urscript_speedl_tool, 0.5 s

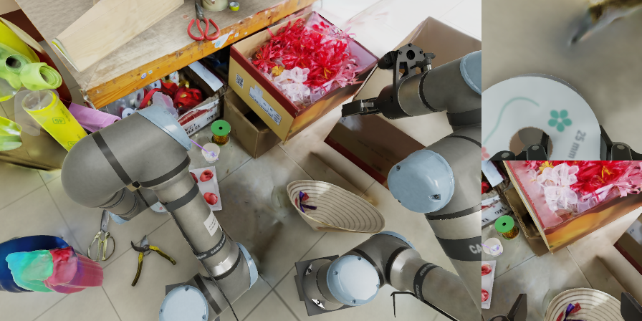R 336 474 419, -11 86 49, 99 3 17, 88. L -277 1075 419, 0 100 1, 10 -1 100, 45. Camera 1096, 6 87 49, 100 -7 0

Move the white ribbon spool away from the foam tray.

speedl(in_tool([0.000, 0.000, 0.000, 0.00, 0.00, 0.00]), a=5) # right
rq_move(0) # right
speedl(in_tool([0.031, -0.022, -0.086, 0.00, 0.00, 0.00]), a=5) # left
rq_move(241) # left
